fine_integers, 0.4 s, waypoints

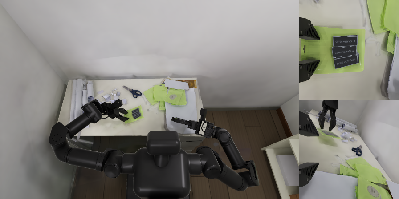R 338 -121 130, 46 79 -40, 27 -55 -79, 57. L 398 240 57, 13 -51 -85, -97 -25 0, 42. Camera -126 42 1278, 48 1 -88, -1 -100 -2
33779,-12133,12994,-20490,-144,-6761,5700,39838,24015,5732,21628,-16754,6200,4236

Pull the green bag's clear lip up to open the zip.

36113,-827,10112,-18455,1096,-4661,3654,39301,21706,6124,23235,-14767,6881,2967
